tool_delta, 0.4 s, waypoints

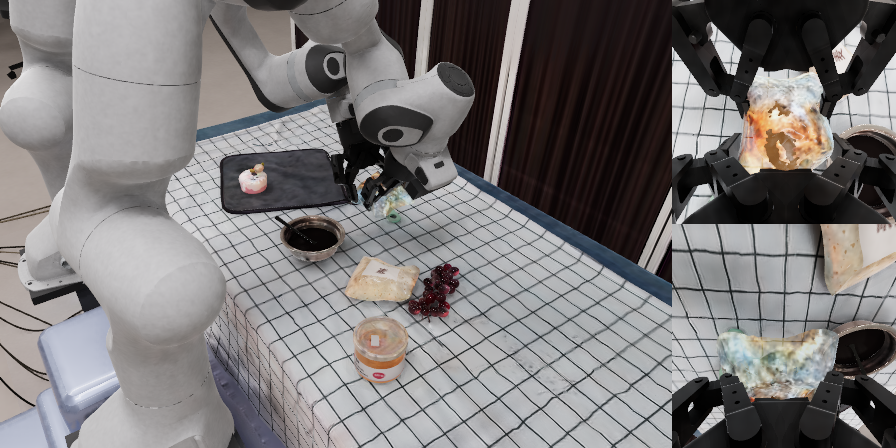R 93 585 902, -27 89 37, -81 0 -58, 59. L 75 588 929, 26 89 -37, -81 0 -58, 85. Camera 701, 0 58 81, 100 0 0

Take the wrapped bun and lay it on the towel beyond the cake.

R500500500499500499500 L497503499500500500501
